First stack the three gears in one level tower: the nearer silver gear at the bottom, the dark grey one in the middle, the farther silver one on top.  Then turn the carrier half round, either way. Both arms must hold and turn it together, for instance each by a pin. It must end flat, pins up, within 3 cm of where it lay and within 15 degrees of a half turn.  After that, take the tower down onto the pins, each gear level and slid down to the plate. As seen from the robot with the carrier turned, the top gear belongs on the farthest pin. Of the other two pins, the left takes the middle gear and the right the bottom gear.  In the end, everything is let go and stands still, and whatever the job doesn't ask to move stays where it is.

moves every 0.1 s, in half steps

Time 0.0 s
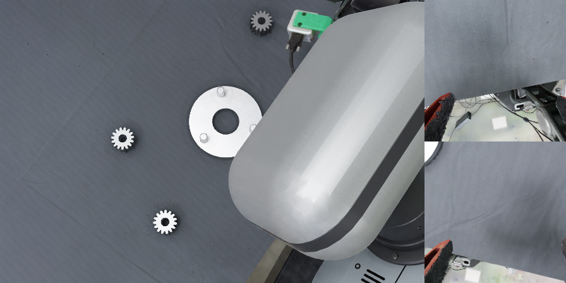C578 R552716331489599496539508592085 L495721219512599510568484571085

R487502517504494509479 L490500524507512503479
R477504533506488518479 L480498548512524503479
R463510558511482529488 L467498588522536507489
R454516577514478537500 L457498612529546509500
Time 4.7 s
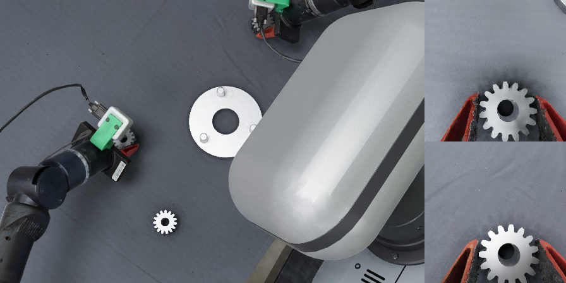C578 R526734356441581506510500599042 L464733301540579546577498436042

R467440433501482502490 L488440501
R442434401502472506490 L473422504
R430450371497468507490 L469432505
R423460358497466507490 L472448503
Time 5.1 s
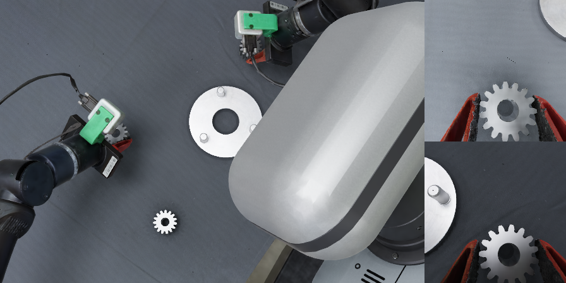C578 R517725338441581497494499600037 L462722302541579546577498436042

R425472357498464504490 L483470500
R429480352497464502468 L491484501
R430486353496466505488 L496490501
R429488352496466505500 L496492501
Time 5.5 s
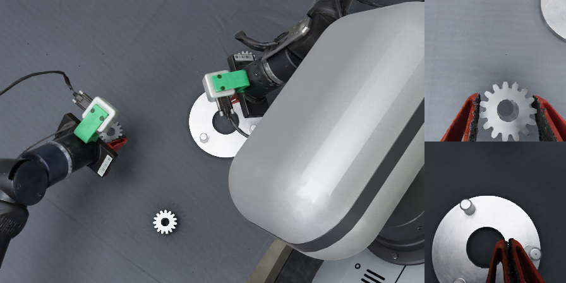C578 R505722310442580483471500596000 L461721302540579547577499436042

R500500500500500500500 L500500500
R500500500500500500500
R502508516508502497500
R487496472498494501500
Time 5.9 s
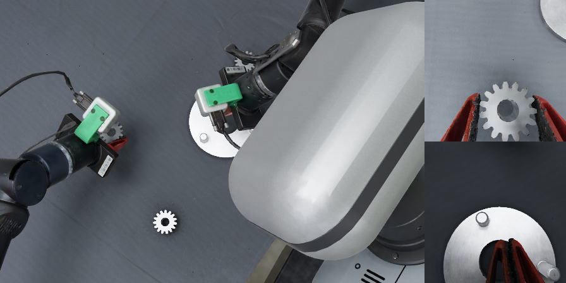C578 R503722307443580482468499595000 L461721301540579546577498436042

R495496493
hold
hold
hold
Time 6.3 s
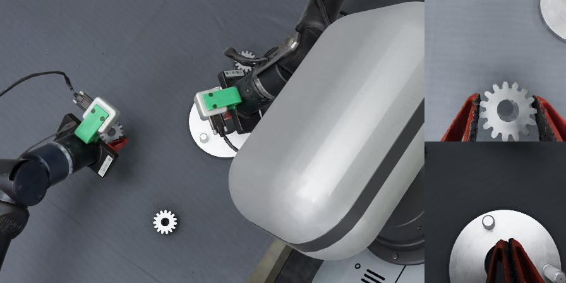C578 R503722307443580481468500595000 L461721301540579547577499436042

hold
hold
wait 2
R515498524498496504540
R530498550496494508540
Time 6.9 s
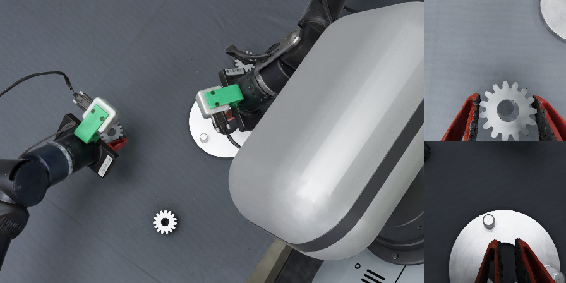C578 R504721308442578478465501594020 L461721301540579547577499436042

R559504596497496510540
R575504619495494511534
R581512627499496508521
R575518623497498507509
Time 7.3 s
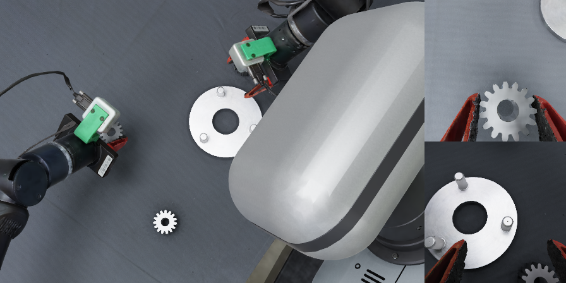C578 R516720327436570469457500590062 L461721301540579547577499436042

R556524593498500504500
R540526567
R520516528
R510508510
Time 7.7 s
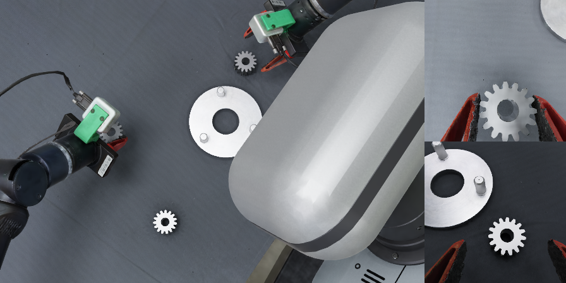C578 R522723338435569469457500591063 L461721301540579547577499436042

R503504500
R502504499
R502504499
R502504499
R503504498
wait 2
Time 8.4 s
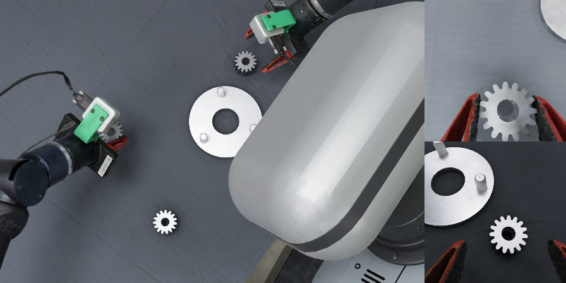C578 R522724338435570469458501591063 L461721301540579547577499436042

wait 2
R488510497500498500500
R475520493500494500500
R472536488500492500500
R471546487500492503500
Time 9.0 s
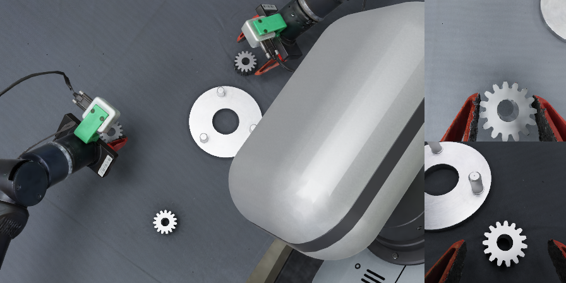C578 R518729338436570468454499589063 L461721301540579547577499436042

R485542489
R494534492
R498516497
R499506498
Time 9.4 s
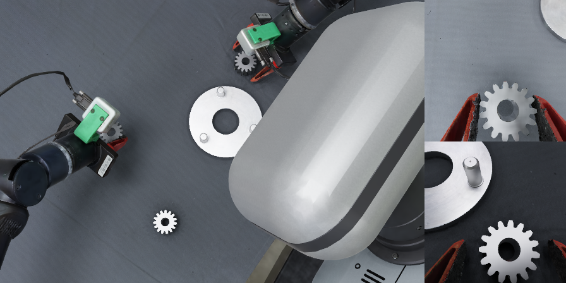C578 R517735337437570466453500589063 L461721301540579547577499436042

R498498497
hold
hold
R499500498500498500460
R499500498500498500460
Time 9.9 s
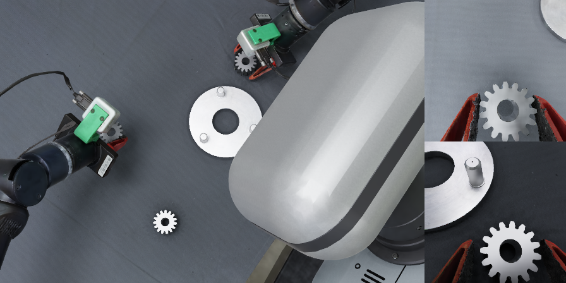C578 R517735336437570466453500588046 L461721301540579547577499436042

R497498500500500500460
R498500501500500500460
R499500498500500500460
R500500500500500500460
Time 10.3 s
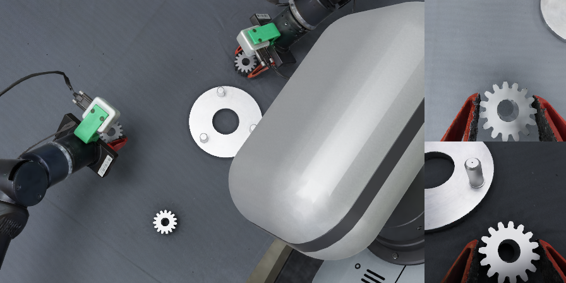C578 R517735336437569466453500588042 L461721301540579547577499436042

R495470493
R495442489
R476416456
R459402429501502502490
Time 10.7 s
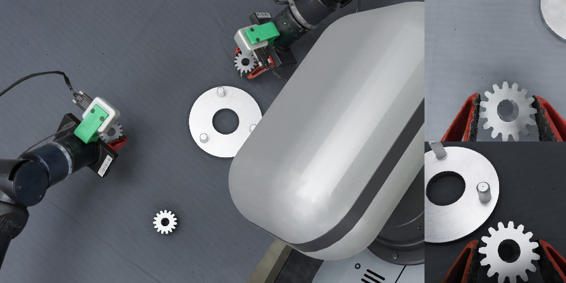C578 R516726332439572469456501590042 L461721301540579547577499436042

R443418393
R432434367499496508490
R430460353497496507490
R428470347497496507490
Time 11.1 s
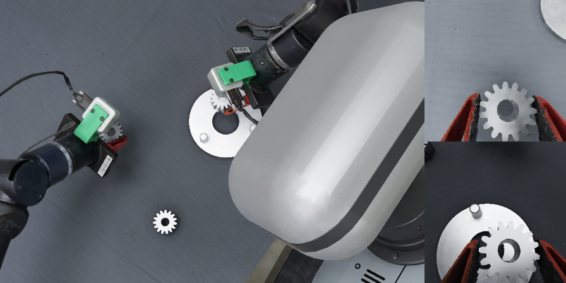C578 R504717311437573472459499591042 L461721301540579547577499436042

R428486345497496507490
R432496342495494506490
R442510357495496503490
R446516376
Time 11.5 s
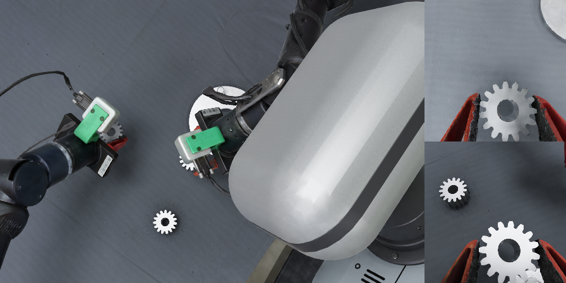C578 R492718285436571471458499591042 L461721301540579547577499436042

R462520412
R474522440
R489512471
R496502491
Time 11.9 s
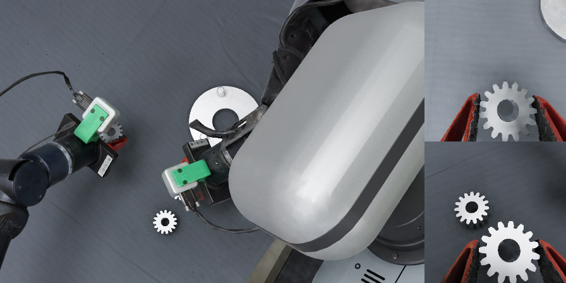C578 R488723276437572471458500591042 L461721301540579547577499436042

R496494498
R498494497
R498494497
R498494497
R498494497
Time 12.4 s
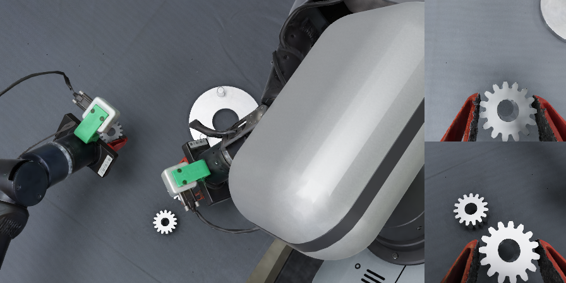C578 R488723276436571471458500591042 L461721301540579547577499436042

R498496497
R499496498
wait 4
R490500483
R481502467
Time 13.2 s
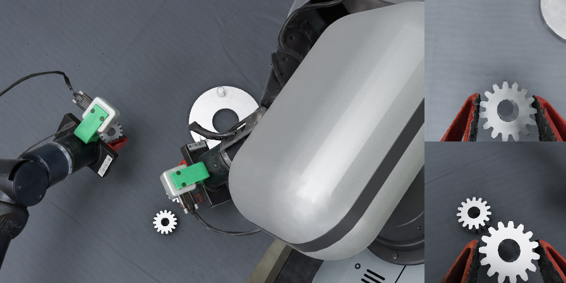C578 R487723274436571470458500591042 L461721301540579547577499436042

R475504451
R474508447
R478510449
R482514454
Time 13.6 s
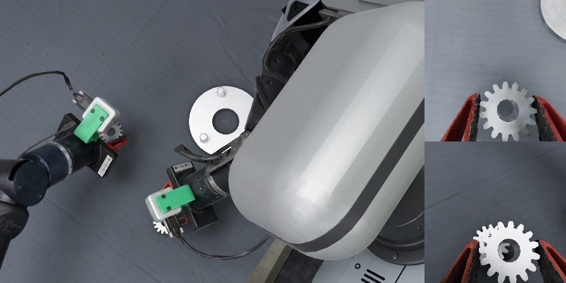C578 R481723265435570470457499590042 L461721302540579547577499436042

R488520469
R493524480
R497524490
R501522494
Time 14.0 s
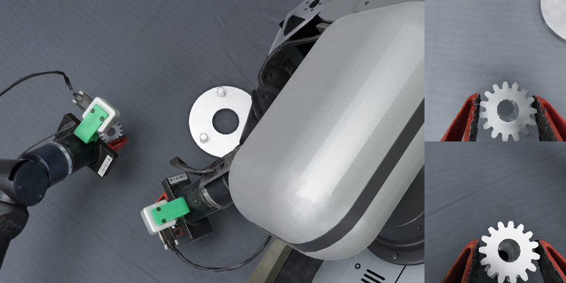C578 R480727261435570470457499590042 L461721302540579547577499436042

R503514498
R502508499
R501506502
R501506502
R500504500
R501506502
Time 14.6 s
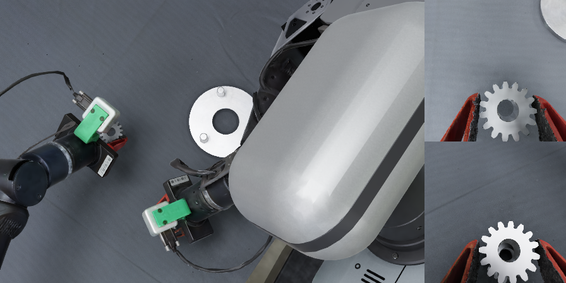C578 R480728261436571470457499590042 L461721302540579547577499436042

R503504500
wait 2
R500502500499502498522
R500502500500502500522
R500502500500502500520
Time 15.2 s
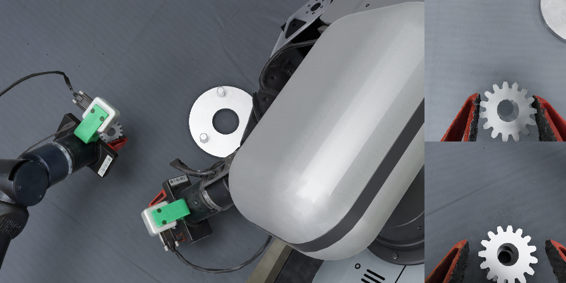C578 R480727261435570470458499591060 L461721302540579547577499436042

R501504502499500498505
R502504503
hold
hold
R519486516502504499500 L510496476500512500490
